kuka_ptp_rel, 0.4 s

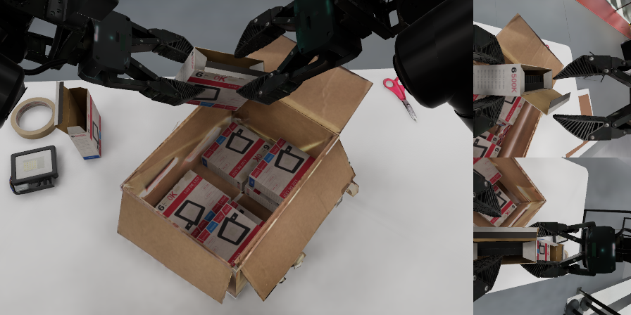R joints -65 -37 38 -105 -6 57 79, 538 -71 364, 19 67 -72, 98 -10 18, 50. L joints -73 28 -56 -75 24 23 -69, 576 -15 317, 3 -81 -59, -98 10 -18, 37. Camera 156 -13 838, 48 -7 -88, -14 -99 0

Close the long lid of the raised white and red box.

R: PTP_REL {A1 -5.06, A2 3.09, A3 2.19, A4 11.69, A5 1.37, A6 -6.47, A7 1.90}
R: GRIP(49.6)
L: PTP_REL {A1 0.00, A2 0.02, A3 0.02, A4 0.00, A5 0.00, A6 0.01, A7 0.07}
L: GRIP(19.9)
